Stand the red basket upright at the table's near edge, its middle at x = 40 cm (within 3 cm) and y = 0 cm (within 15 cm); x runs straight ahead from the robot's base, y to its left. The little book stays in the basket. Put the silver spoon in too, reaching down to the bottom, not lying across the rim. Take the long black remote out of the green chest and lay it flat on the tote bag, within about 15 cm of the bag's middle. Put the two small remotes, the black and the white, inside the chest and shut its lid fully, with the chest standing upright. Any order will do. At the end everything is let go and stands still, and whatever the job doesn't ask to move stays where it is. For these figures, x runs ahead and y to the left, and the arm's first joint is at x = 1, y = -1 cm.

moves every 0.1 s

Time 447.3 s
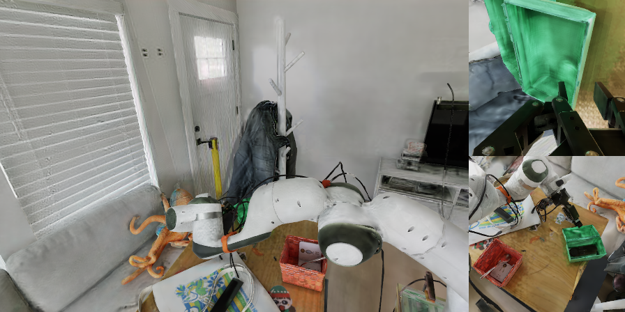C521 R490649456554550568445582483034e560588363

hold
hold
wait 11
R505501500
R509501502
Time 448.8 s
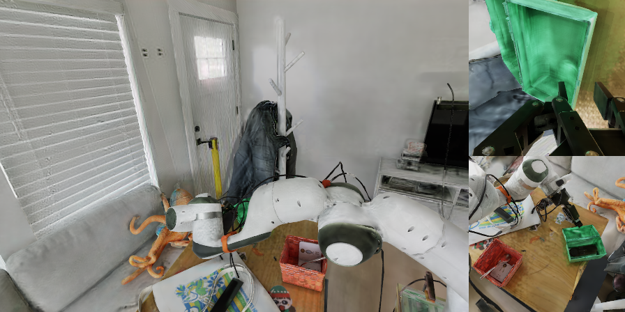C521 R490650456554550568446582482034e560587363

R513501503
R514499504
R514498505
R514498505501498502500
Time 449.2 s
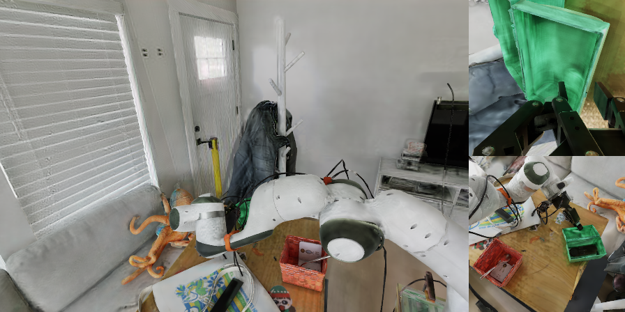C521 R494650457555550567448583481034e561585363

R511498504501498503500
R508498502501499503500
R501491499501500503500
R494485498502500503500
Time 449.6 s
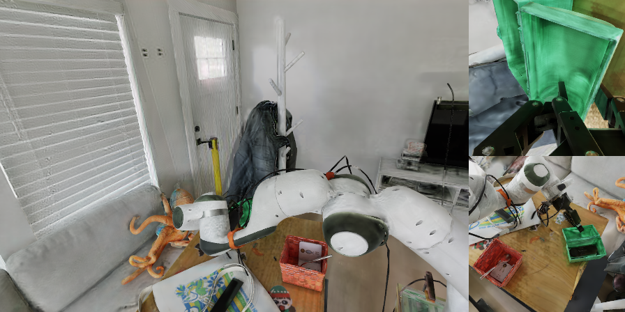C521 R495649458555550567448583480034e563581363

R491479497502500503500
R490475497501500503500
R492471497
R494469497
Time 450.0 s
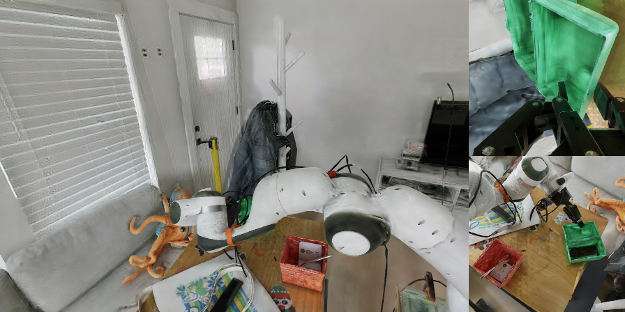C521 R493643457553550568446582481034e563580362

R497469498
R499470499
R502471500
R505471500
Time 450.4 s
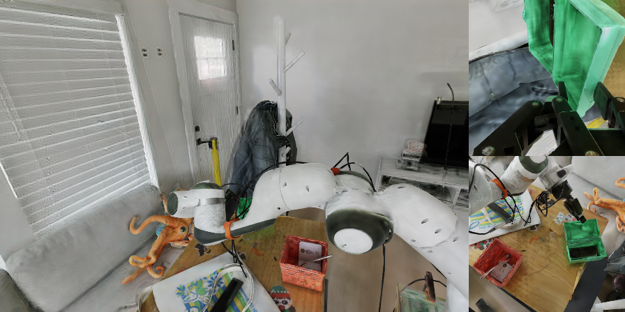C521 R492636457553551568446582481034e564579362

R505478500
R504485500
R503492500
R502497500
